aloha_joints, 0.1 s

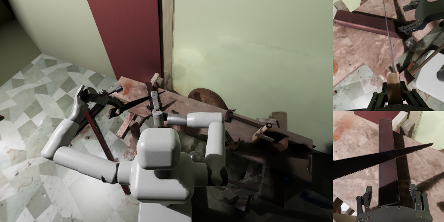R joints 83 12 -101 -93 118 3 -66, 531 94 95, 78 20 -59, 25 -97 0, 72. L joints -104 74 98 -91 -50 42 -61, 471 295 180, 31 -52 -80, -85 -53 1, 24. Camera -162 -29 1145, 52 3 -85, 4 -100 -1
[-1.823, 1.289, 1.704, -1.593, -0.881, 0.737, -1.067, 0.34, 1.455, 0.204, -1.755, -1.621, 2.051, 0.049, -1.157, 0.99]

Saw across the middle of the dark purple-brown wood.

[-1.822, 1.290, 1.707, -1.592, -0.878, 0.736, -1.064, 0.00, 1.452, 0.203, -1.756, -1.620, 2.050, 0.049, -1.155, 1.00]
